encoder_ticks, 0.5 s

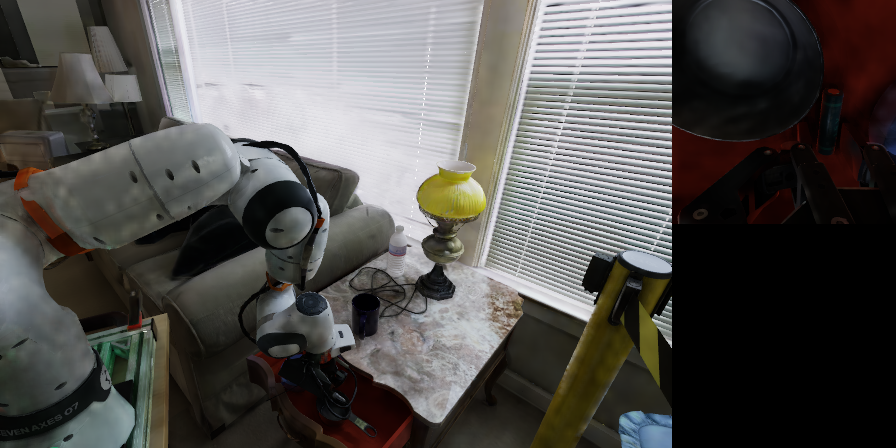R joints 5 74 13 -114 22 198 -51, 465 145 -91, 15 12 -98, -59 81 1, 29. Camera 236 -437 728, 36 82 -45, 92 -40 0
2102,2885,2201,745,2303,4305,1468,29

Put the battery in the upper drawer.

2096,2884,2203,755,2302,4304,1451,28
